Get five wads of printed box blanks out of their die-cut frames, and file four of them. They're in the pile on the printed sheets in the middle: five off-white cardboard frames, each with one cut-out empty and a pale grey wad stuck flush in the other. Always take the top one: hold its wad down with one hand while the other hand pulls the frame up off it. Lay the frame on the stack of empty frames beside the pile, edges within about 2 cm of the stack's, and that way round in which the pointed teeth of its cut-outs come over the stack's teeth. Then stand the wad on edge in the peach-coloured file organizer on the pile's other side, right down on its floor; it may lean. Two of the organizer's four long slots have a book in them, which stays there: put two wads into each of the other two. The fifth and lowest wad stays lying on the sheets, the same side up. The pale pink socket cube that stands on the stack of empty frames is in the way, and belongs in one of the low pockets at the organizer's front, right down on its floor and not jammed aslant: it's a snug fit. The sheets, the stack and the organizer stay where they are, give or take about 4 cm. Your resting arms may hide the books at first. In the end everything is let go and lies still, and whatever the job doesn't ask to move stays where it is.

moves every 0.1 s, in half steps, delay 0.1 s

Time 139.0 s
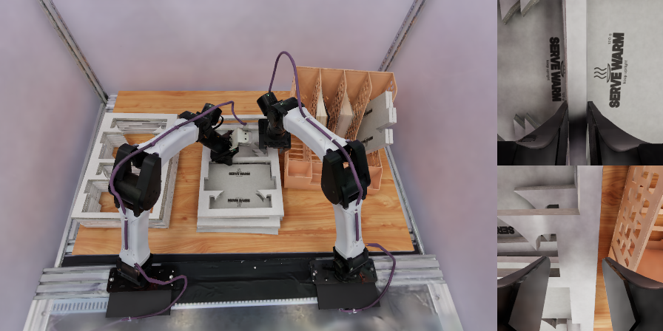C560 R523710386497595531600502502051 L490716376564577498502496400012

R511402481504500502500 L497428501
R517392472505500502500 L496390500503496503490
R518374473509500504500 L496360498503494503490
R519360476512500508500 L490370489500488504490
R519360478514500508500 L483392475496480505490
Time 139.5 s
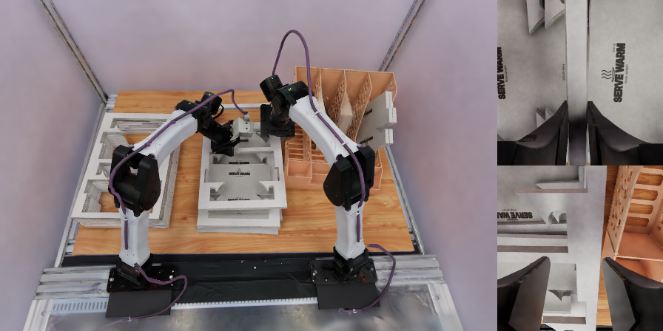C560 R523694386495594535600505502051 L491705379565576501502500400012

R517410471507490503500 L467430466492466508490
R518458464500478500500 L458452466492456508490
R515494461495468496500 L449468473495446506490
R507508464495462498500 L445478480498440505490
R501512468496460498500 L446484493503436503490
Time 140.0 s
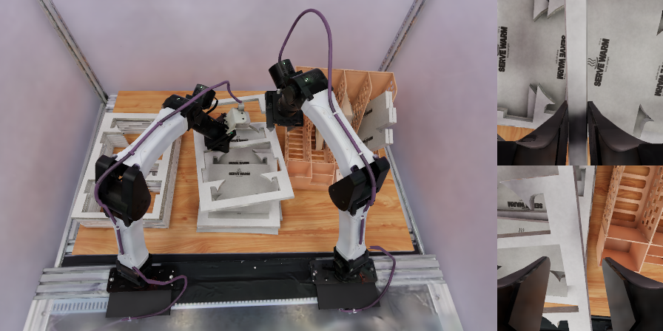C560 R525675383490590542599507509051 L487693374563577510520496402012

R494508473499458502500 L446484502505434502490
R491504476502456505500 L441484509508432501490
R489500480504456506500 L439482514508430501490
R487502479504456506500 L436482515510430502490
R489502480504456506500 L435484517510428502490
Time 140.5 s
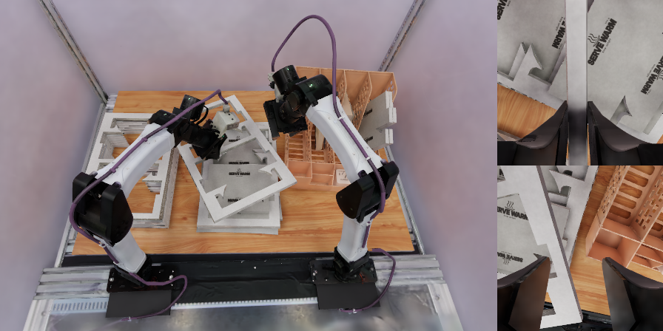C560 R526676377483591538595505530051 L478692370555579527550494414012

R487504479504456506505 L435486517512428503490
R488504477503454508505 L435486517512428503490
R488504477503454508505 L436484522512428503490
R488504477503454508500 L437484524514426502490
R488504477504454506500 L438484525514426502490
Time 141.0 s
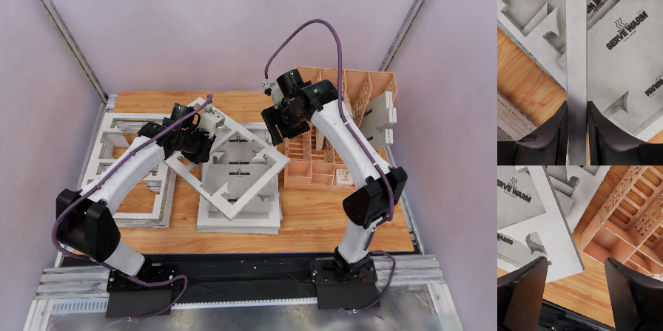C560 R526676373474590535586505551056 L469692368541581542576495436012

R486506476502454505500 L437486524514424504490
R486506476501454507500 L438484525514426504490
R486506476501454507500 L438484525515426505490
R488508473501454507500 L440486522515426505490
R489506471501454507500 L439486519515426505490
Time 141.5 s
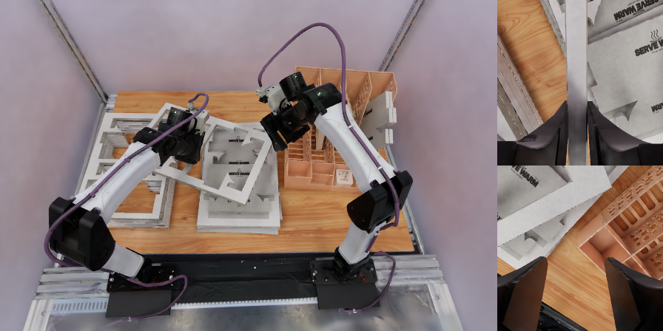C560 R526676370467589530572503569056 L461693368522582553594497466012

R490506469499454506500 L439486519515424506490
R490506469499454506500 L437486518512424508490
R491508465498454505505 L435488513511424509490
R491512461495454506505 L436488511511424509490
R492510459495454506505 L437486514511424509490
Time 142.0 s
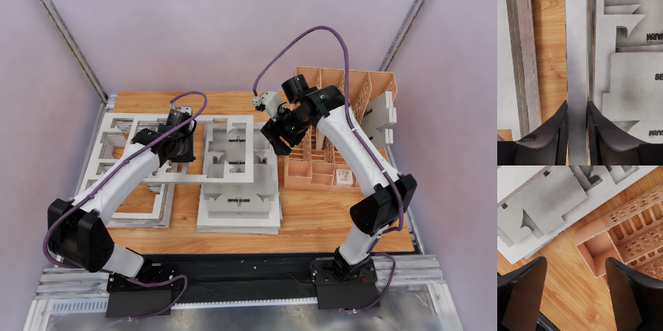C560 R525675366461589525555501584059 L454693369501582558600497502012

R492510459495454506500 L438484516512424512490
R492510459495456506500 L439482519512424512490
R492512459495456506500 L435486517511424516490
R493512457495454506500 L433488514510426517490
R491510457495454506500 L427490511510426517490
